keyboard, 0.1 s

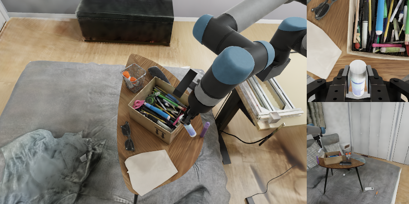R 111 569 331, -22 97 10, 54 4 84, 20. Camera 783, 0 82 57, 100 0 0

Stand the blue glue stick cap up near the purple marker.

> f1 x20
